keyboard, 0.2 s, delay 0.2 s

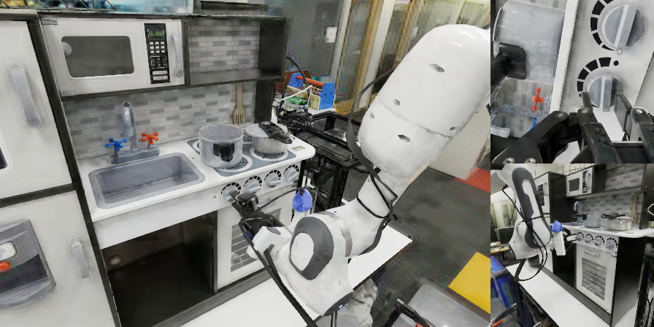R -4 445 607, -55 -3 84, 13 98 12, 29. Camera 916, 2 48 88, 100 -4 0

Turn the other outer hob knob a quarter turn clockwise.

> x1
